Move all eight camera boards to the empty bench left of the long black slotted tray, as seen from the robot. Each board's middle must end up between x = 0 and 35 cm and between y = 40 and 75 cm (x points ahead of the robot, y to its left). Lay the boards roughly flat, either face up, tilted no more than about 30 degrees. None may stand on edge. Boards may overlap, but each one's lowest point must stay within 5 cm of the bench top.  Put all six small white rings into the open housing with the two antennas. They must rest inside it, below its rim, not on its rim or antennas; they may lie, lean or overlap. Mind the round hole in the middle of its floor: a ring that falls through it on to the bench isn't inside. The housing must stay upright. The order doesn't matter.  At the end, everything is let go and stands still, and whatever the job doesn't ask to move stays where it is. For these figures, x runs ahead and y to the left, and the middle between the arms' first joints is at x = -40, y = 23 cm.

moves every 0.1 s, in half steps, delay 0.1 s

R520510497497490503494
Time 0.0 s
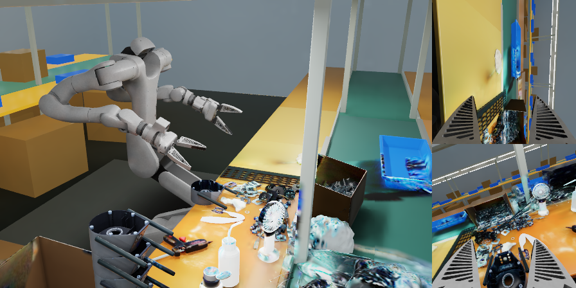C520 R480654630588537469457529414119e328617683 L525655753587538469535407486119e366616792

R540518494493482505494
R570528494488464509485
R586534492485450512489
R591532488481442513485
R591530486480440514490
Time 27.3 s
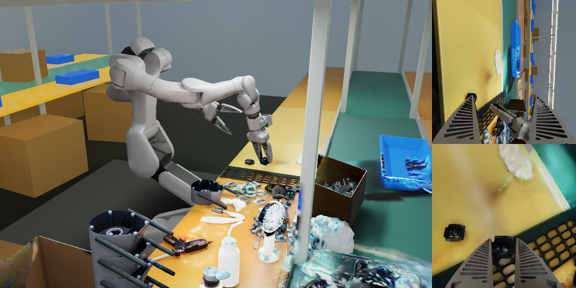C520 R556690712524596513570492429047e470601658 L525655753587538469535407486119e366616792

R511520607
R503536561
R498542535
R500532513
R499518509
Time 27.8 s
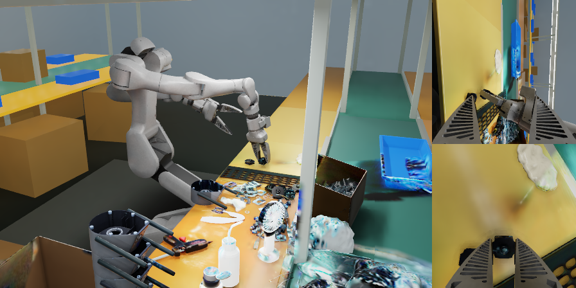C520 R557697726526596512570490430047e471600678 L525655753587538469535407486119e366616792

R500508506500498500514
R501504504500498500510
R502500506500500500506
R503498503
R503496503e502494495
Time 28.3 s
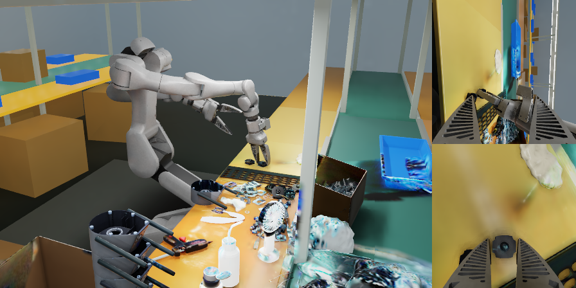C520 R557698726525596512571491430057e470601680 L525655753587538469535407486119e366616792

R503498503e504494492
R509494501
hold
hold
hold
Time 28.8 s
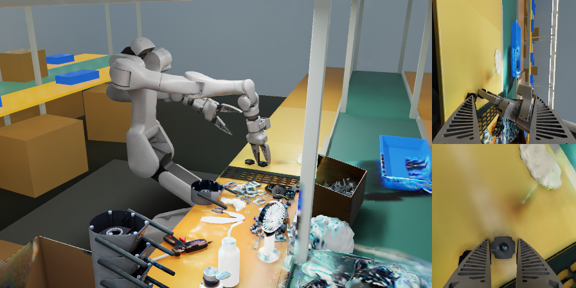C520 R557698726526596512571490430057e470600679 L525655753587538469535407486119e366616792

hold
hold
hold
R496486499
R492472496
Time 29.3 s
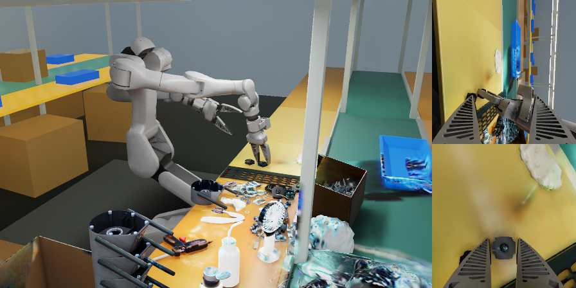C520 R557697727526596513571490430057e471600676 L525655753587538469535407486119e366616792

R493460462501504497500
R496456431501508497500
R502474384502516495495
R509486362505524490495e482520358
R509500345507530489492e463526354
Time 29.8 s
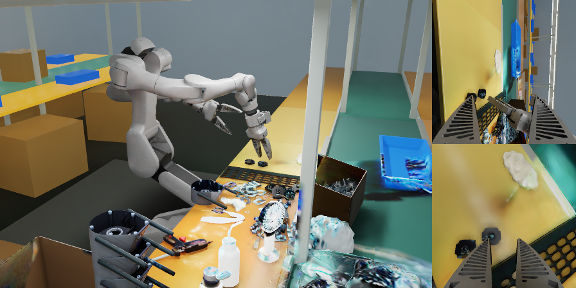C520 R557688710532594513563489423052e470601656 L525655753587538469535407486119e366616792

R523492342507534485494
R519494348509536484492
R511498351510536486495
R511498351510534486493e429520405
R513498350510534486495e429516415
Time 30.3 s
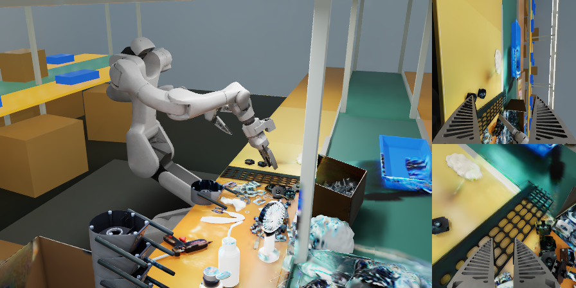C520 R563684674549587509536489407038e457608629 L525655753587538469535407486119e366616792

R515496350508532486500
R514496352506530487500
R514504369505520492500
R514512386502512495500
R515522424499506498500
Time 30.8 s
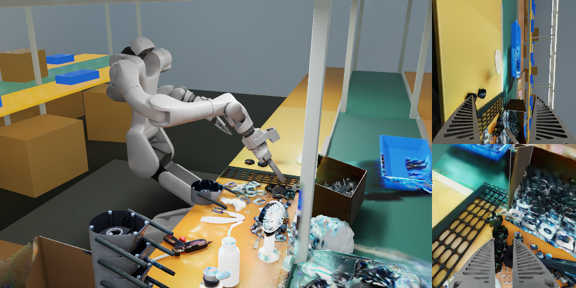C520 R568683641558581502515492402036e445609616 L525655753587538469535407486119e366616792

R513532461
R508520486
R503504497
hold
hold
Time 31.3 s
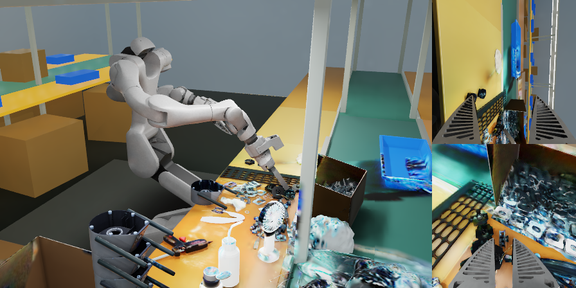C520 R570687636558582502514492401036e447609618 L525655753587538469535407486119e366616792

R510514498494502513500
R519526499486504526500
R524528508487502524500
R528526511493502515500
R518526504496502508500
R514520503
